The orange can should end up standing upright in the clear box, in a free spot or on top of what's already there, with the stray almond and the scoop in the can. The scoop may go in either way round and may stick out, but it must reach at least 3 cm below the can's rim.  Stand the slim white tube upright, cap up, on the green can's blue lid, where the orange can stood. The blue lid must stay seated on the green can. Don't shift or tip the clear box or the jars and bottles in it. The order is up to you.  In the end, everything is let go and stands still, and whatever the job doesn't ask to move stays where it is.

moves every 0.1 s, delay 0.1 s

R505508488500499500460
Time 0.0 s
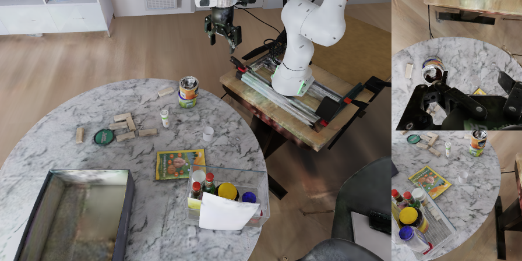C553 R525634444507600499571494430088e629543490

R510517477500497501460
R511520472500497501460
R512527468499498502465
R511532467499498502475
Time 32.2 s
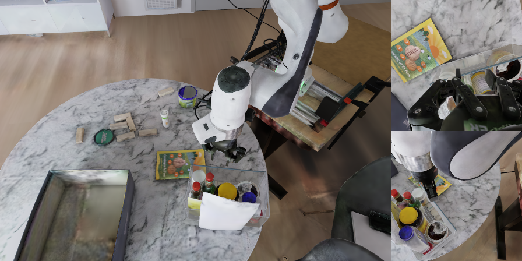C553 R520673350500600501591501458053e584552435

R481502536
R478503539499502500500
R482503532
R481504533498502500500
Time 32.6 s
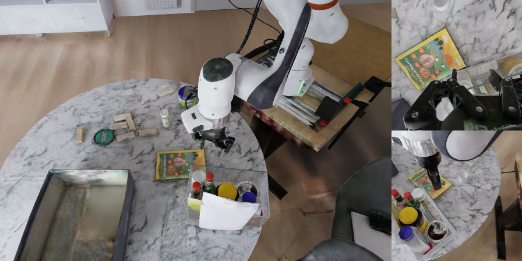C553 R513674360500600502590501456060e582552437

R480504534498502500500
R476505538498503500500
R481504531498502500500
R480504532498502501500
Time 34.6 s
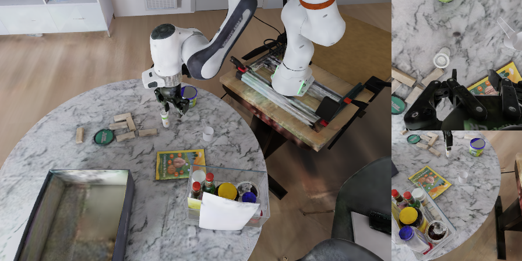C553 R478679406501600501586500448060e572553447

R477507517
R481506514
R483505511
R485505509
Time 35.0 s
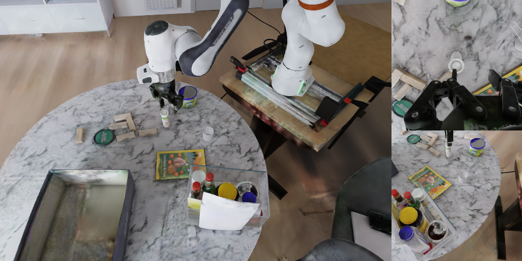C553 R473680412501600501585500447060e569554447

R487505508
R488505508
R488505508
R488505508499502500500
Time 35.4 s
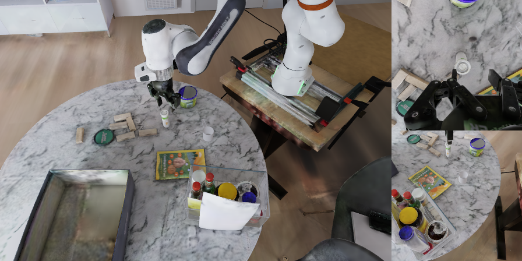C553 R471680414500600501585500447060e568555448

R490505506
R492504504
R494504503
R495504502
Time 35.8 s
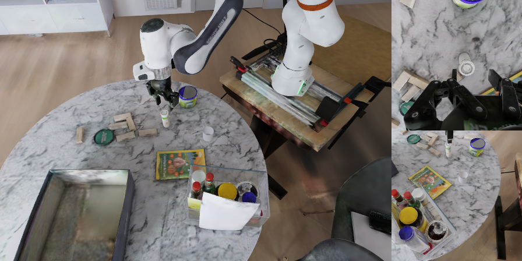C553 R470681415500600501584500446060e567555448

R495504502
R495504502
R495503502
R497502501
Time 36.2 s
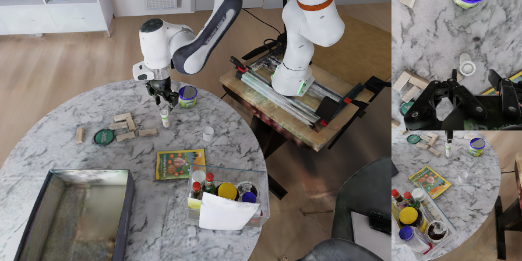C553 R469681415500600500584500446060e567556448

R498501500
hold
hold
hold
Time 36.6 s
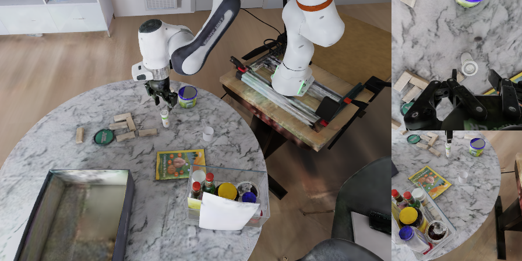C553 R468682416500600500584500446060e566556447

hold
R500513498
R500527496
R499538496
R499544496
R499539496
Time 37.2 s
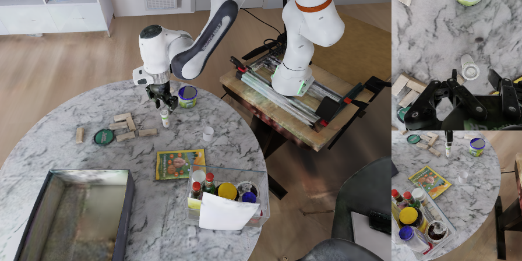C553 R468688416501600500584499445060e564559446

R498531496
R497517496
R497507496
R497501496
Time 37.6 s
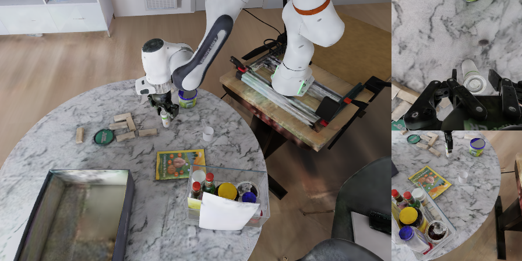C553 R469697416501600501584499446060e560563444

R498499496
R499499497499499501460
R500499497499499501460
R500500498499500501460
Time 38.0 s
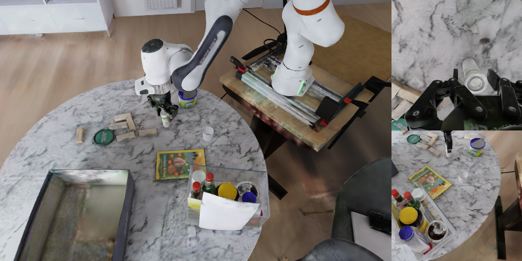C553 R468697415501600501584500446051e559563443

R500500499499500501460
R501500500500500500465
R502500501500500500466
R502500501500500500466
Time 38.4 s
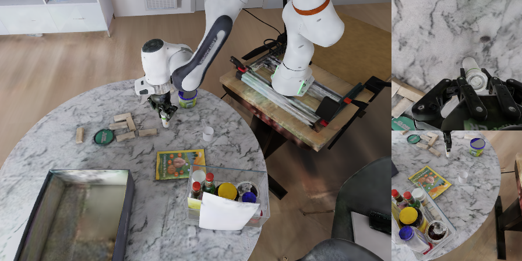C553 R467697415500600500584500446034e560563444

R502500501500500500466
R502500501
R502500501
R502500501
R502500501
R504484503500502500490
R505468506500504500490
R514452518500507500490
R523440530501511499490
R536439544501514498490
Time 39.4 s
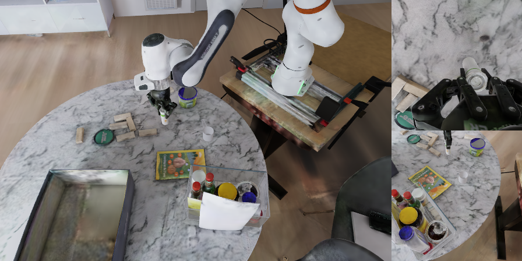C553 R467691416498600499583501444034e563560446

R544441552501515498490
R547453551502514498490
R546463548502513497490
R543470543502512497490
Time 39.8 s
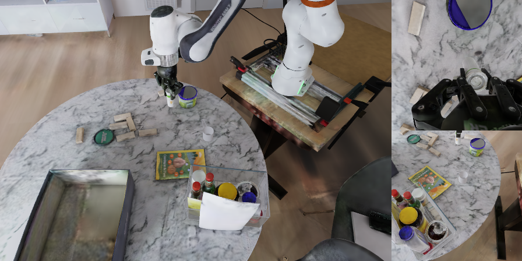C553 R475677429498600498576500435034e574549454

R532479531502509498490
R531485531502509498490
R529489532502509498490
R528491533502509498490
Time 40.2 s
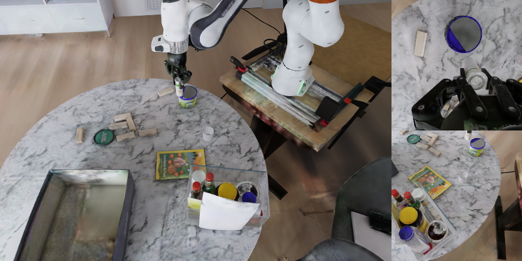C553 R484672439499600498570499429034e583544461

R523491528502508499490
R517498521502507500490
R512503514502506500490
R507507511502506500490
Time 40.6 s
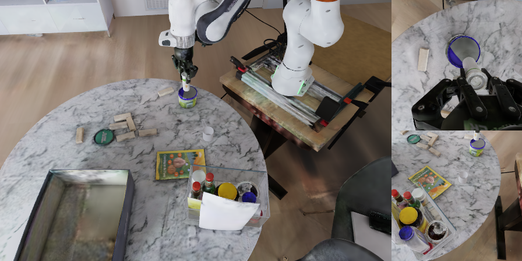C553 R490672446501600498567498425034e588542464

R503506508502505501490
R500505506502504501490
R498506505502504501490
R497507505502504501490
